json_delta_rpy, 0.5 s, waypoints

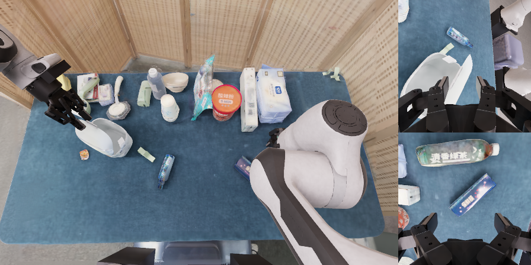R 409 -227 207, 1 1 -100, -99 -12 -2, 85. L 495 358 227, -43 -55 -72, -82 -9 56, 42. Camera 253 -11 839, 34 1 -94, 6 -100 1

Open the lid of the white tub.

{"right": {"position": {"x": -3.0, "y": -2.3, "z": 1.8}, "rotation": {"roll": -1.0, "pitch": 0.8, "yaw": 0.7}}, "left": {"position": {"x": -62.2, "y": 26.3, "z": 9.2}, "rotation": {"roll": 0.1, "pitch": -19.1, "yaw": -17.2}}}
